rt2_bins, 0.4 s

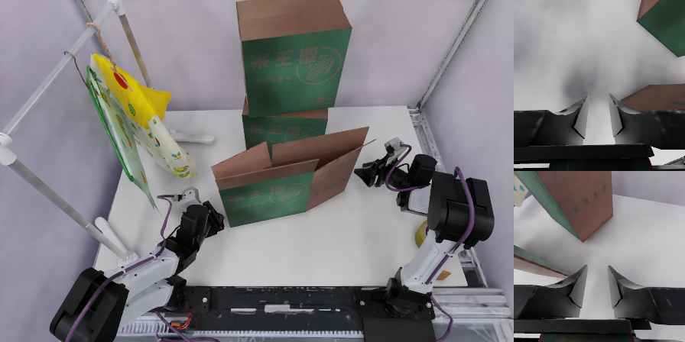R 412 -267 73, 73 65 -22, 62 -76 -21, 39. L 244 213 35, 81 -9 -58, 19 -90 40, 36. Camera -147 24 953, 53 5 -85, 3 -100 -5

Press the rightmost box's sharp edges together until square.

0 125 135 103 130 135 129 135 128 127 128 128 128 128 146
